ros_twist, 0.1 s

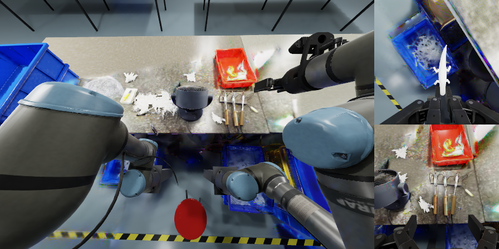R 369 -315 415, 46 -1 -89, 0 -100 1, 87. L 176 601 93, 0 -1 -100, 83 -56 0, 12. Camera 77 -6 758, 37 2 -93, 2 -100 -1

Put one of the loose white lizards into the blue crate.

right_twist: {linear: {x: 0.000, y: 0.000, z: 0.000}, angular: {x: 0.00, y: 0.00, z: 0.00}}
right_gripper: {position: 0.087}
left_twist: {linear: {x: -0.257, y: 0.062, z: 0.020}, angular: {x: 0.01, y: 0.00, z: 0.60}}
left_gripper: {position: 0.000}
